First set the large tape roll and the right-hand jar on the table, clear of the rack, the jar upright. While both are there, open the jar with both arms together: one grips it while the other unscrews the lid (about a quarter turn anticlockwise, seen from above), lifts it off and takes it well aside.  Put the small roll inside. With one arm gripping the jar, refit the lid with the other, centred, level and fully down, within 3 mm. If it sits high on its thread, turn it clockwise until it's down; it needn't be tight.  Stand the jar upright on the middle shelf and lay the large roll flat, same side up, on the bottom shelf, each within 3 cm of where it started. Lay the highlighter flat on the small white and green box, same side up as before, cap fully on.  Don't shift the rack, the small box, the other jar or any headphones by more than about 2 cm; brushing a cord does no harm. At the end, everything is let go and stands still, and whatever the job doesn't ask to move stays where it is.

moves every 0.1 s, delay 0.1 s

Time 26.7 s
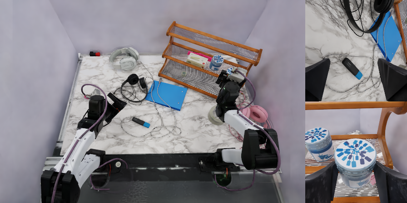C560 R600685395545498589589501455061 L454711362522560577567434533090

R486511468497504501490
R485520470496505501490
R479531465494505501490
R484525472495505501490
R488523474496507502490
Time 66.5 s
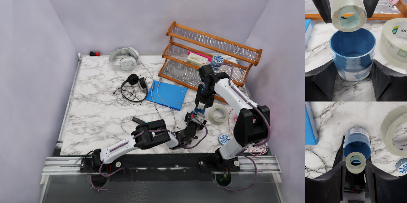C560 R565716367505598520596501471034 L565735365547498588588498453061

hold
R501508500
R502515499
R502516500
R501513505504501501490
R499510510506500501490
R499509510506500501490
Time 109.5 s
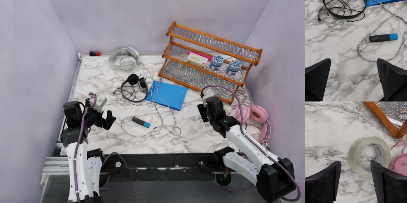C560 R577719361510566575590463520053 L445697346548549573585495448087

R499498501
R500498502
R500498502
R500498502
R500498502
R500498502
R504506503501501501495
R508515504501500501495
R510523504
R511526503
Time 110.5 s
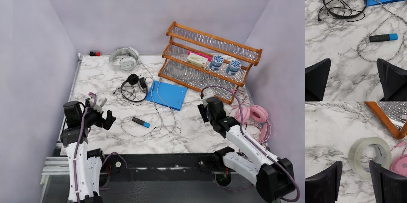C560 R578721361510566574590463521049 L445697346548549573585495448087

R507520505
R504514507503498501495
R502511507503499501495
R502510505503499501500
R501508504
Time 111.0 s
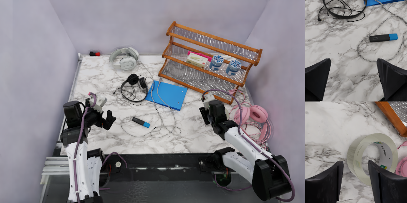C560 R581728361509567574590463522044 L445697346548549573585495448087

R502508503502500501495
R503509503502500501495
R503511502
R503510501
R502506502
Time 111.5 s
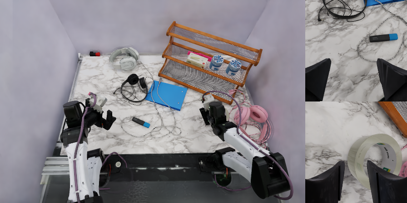C560 R581731361508566575590464522040 L445697346548549573585495448087

R502503502
R502502502
R502503500
R502503500
R502503499
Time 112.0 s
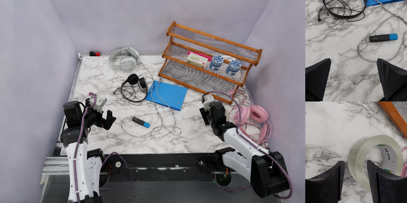C560 R581732362508565575591464522040 L445697346548549573585495448087

R501502500
hold
hold
hold
hold
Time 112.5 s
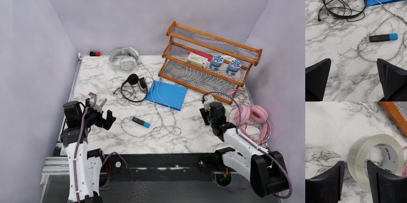C560 R582732362508565575591464522040 L445697346548549573585495448087

hold
R500500499499500500460
R500500499499500500460
R500501499499501500473
R501503497498501499480
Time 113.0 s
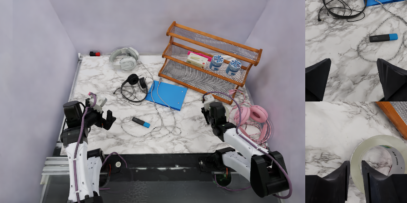C560 R581732363507564576591464522021 L445697346548549573585495448087

R501503497498501499480
R501503497498501499480
R502481498498500499490
R501459499498499499490
R497447506499491498490
R491438518504483499490
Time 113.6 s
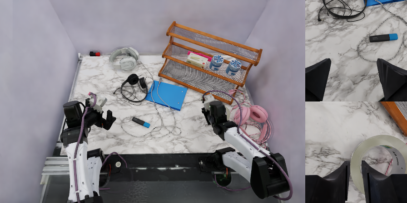C560 R582729361508568573590464524020 L445697346548549573585495448087

R488449523505477499490
R485463522503473498490
R484472529504470498490
R485474534505469498490
R487474533508475499490
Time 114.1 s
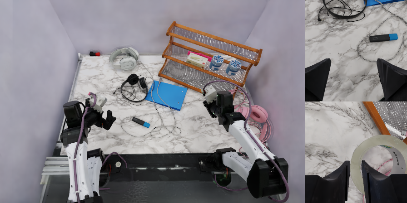C560 R580718366492571570583465544020 L445697346548549573585495448087

R491476532510481499490
R493478530512486500490
R497479531512490500490
R499477532513492501490
R498473532514493501490
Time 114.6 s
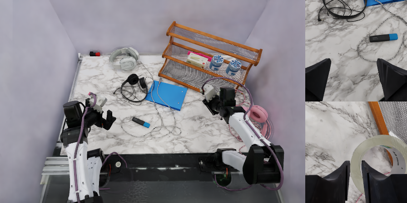C560 R579721370482574565575468558020 L445697346548549573585495448087

R498471532515494501490
R498471532515494500490
R499473532515495500490
R499473531514495500490
R499472528514495500490
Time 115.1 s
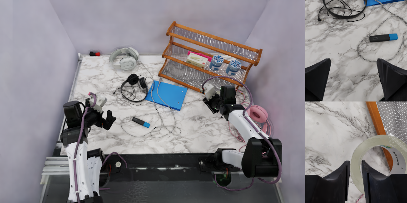C560 R580723374480574564574468559020 L445697346548549573585495448087

R498470526514496501490
R497469524515496501490
R497469523514496501490
R497470523514496500490
R497470522513496500490
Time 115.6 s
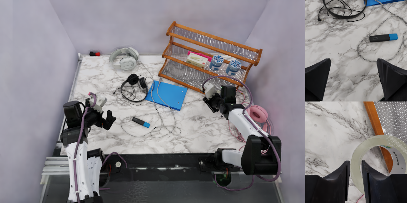C560 R580722375479573565573468560020 L445697346548549573585495448087

R497472520513497500490
R498478515510498500490
R499487508506499500490
R500494503503500500490
R500497501
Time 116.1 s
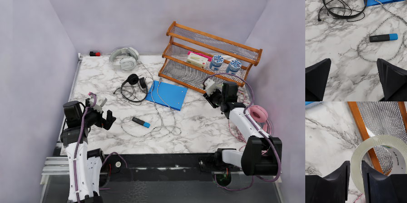C560 R579716381477566572572462558020 L445697346548549573585495448087

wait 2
R501501498
R501502498
R501502498
R501502498
R501503498
R501503498
R500503498
R509507509499495499490
R518511519500490499490
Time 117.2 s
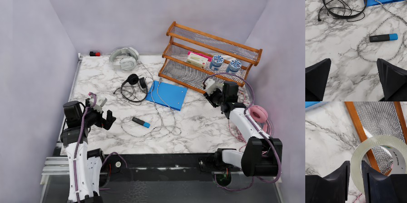C560 R580715381477565573572461558020 L445697346548549573585495448087

R524515529500486498490
R521515535502483498490
R507507527503484499490
R502503526505486500490
R500501525505489500490
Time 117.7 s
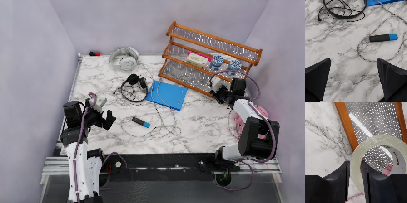C560 R590721389472567569566462564020 L445697346548549573585495448087

R502503525504491500490
R503508522502494501490
R501509517501495501490
R500508514501495501490
R499507513502496501490
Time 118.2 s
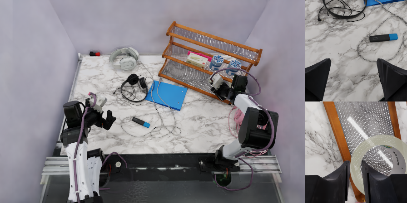C560 R592723396469566568563460567020 L445697346548549573585495448087

R499507511502496501490
R498508510502496501490
R498508510501496501490
R498508509501496501490
R498506508501497501490
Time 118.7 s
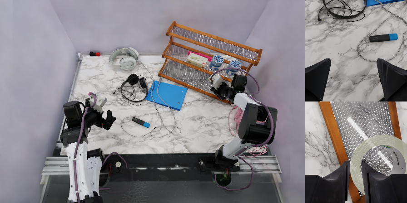C560 R593726399468566568562460567020 L445697346548549573585495448087

R497504506501497501490
R496502505501497502490
R496502504501497502490
R496503504501497502490
R496503503501497502490
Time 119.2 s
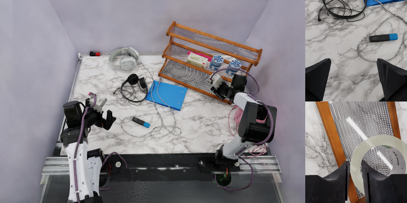C560 R593726400468565569562459567020 L445697346548549573585495448087

R496503503500497501490
R497501502
hold
hold
R499501498
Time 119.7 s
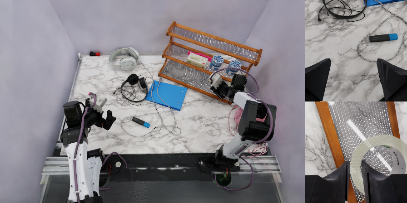C560 R593726401466564569561459568020 L445697346548549573585495448087

R499501498
R500501498
R500502498
R500502498
R500501498
R500502498
R500501498
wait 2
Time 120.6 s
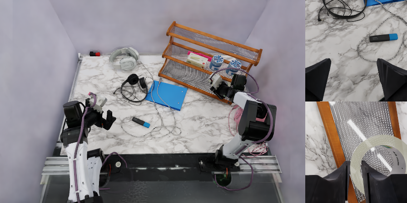C560 R593727401465565568560460569020 L445697346548549573585495448087

hold
hold
R502500502503500498514
R505500504505500496500
R507501505507500494500
R508504504507501494491
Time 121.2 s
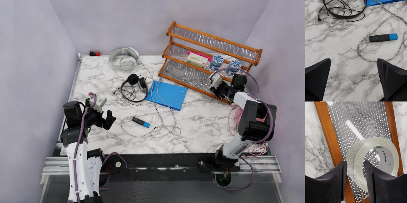C560 R593725402466563570559456568032 L445697346548549573585495448087

R508508500506502494492
R509510499505502493495
R510509499504503493507
R511509499503503494506
R509510497501503496512
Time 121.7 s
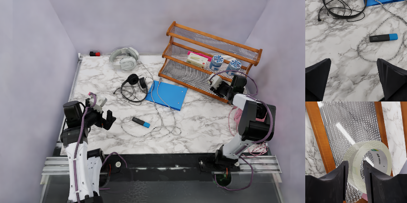C560 R594724405468558575555447564028 L445697346548549573585495448087

R508512496500503497508
R507513494498504498506
R505515492497504499500
R505516492496504499500
R505516492496504499500
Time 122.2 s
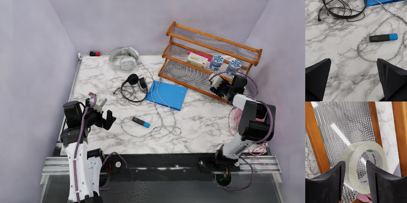C560 R595723406470555578554443562037 L445697346548549573585495448087

R504514492496503499500
R503510495497502500500
R502506497
R501503499
hold
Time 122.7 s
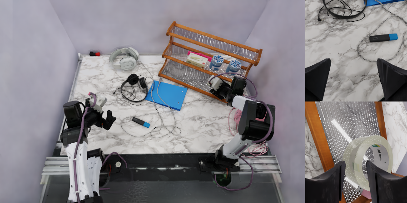C560 R597727404473558577555444562037 L445697346548549573585495448087

hold
hold
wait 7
R499495500505500496513
R499490500510500491513
R495478495509500491509
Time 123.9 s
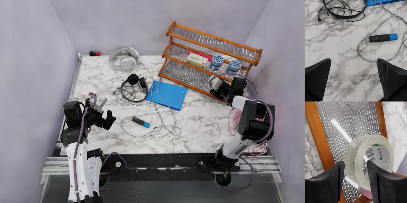C560 R597728403473558577555444562045 L445697346548549573585495448087

R492461494509501492500
R485454485507500494500
R480459475505500496500
R477475466
R472487464497501500500
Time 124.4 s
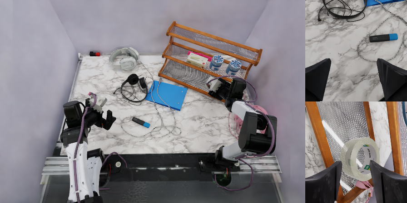C560 R593716399476552582549434556050 L445697346548549573585495448087

R468493465495501502500
R466494467494501504500
R463497471493501505500
R462500475492501507500
R459503478491500507500
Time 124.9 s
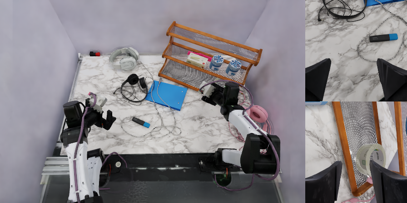C560 R579712388471553580548436560050 L445697346548549573585495448087

R459506479490500508500
R459504479491500508500
R459501481492501508500
R474498487495502506500
R474496488495503506500
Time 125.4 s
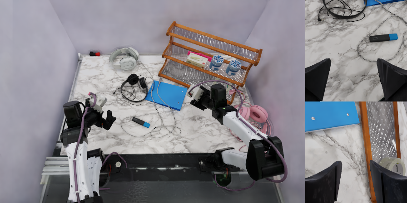C560 R561715380462559571548447570050 L445697346548549573585495448087

R472494489496502507500
R461493487495501508500
R469491491497500507500
R470490493497502507504
R469489495496502507500
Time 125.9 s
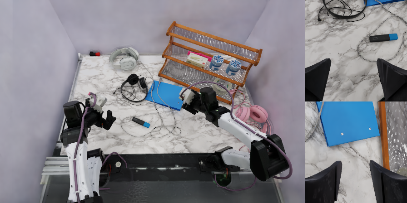C560 R549716374455561565548455575050 L445697346548549573585495448087

R459489493496500508500
R467488495497500507500
R468489495497501507500
R466488496497502508500
R457487494497501509500
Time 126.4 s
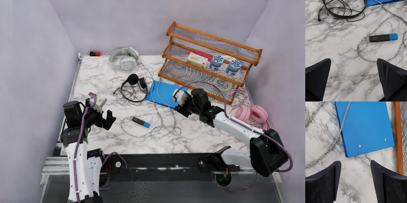C560 R537717370449563559548464580053 L445697346548549573585495448087

R465486496499501508500
R465485498499501509500
R463482499499501510500
R454482498499500511500
R461482499500500509500
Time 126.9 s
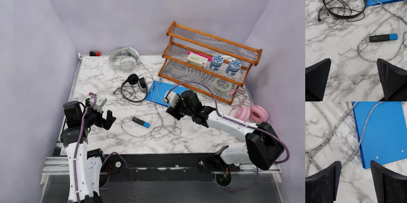C560 R524719365444564552547473584053 L445697346548549573585495448087

R461482498500501510500
R460481498499501511500
R451481496499500512500
R460482498500500510500
R460482498499500510505
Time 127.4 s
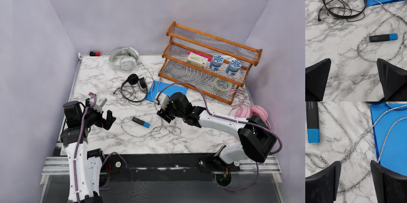C560 R510720360437563545544481588053 L445697346548549573585495448087

R458481498499501511505
R448480495498499512500
R458481496499500511500
R459483496499500511500
R458483496499500512500
